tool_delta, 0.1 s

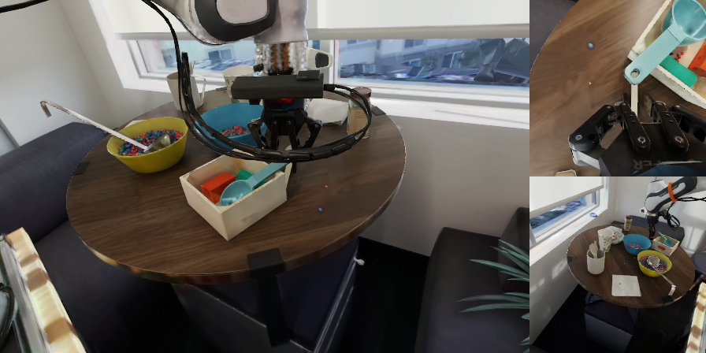R 4 327 466, -4 98 -20, -97 0 23, 31. Camera 354, -7 60 80, 99 11 0

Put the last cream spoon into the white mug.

R499501511500500500499
